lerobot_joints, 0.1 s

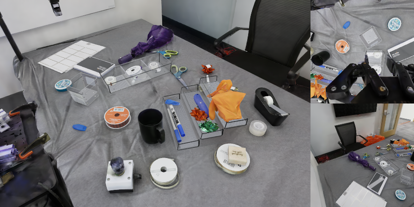R joints 0 -24 9 -137 -1 112 14, 410 54 379, -3 -7 -100, 13 99 -7, 44. Camera 273 -745 601, 39 64 -66, 82 -57 -6
{"j1.pos": -0.4, "j2.pos": -24.2, "j3.pos": 9.2, "j4.pos": -137.4, "j5.pos": -0.7, "j6.pos": 111.9, "j7.pos": 14.3, "grip.pos": 50}

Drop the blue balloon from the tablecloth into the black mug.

{"j1.pos": -2.6, "j2.pos": -27.4, "j3.pos": 7.5, "j4.pos": -144.2, "j5.pos": 0.7, "j6.pos": 116.2, "j7.pos": 18.5, "grip.pos": 50}
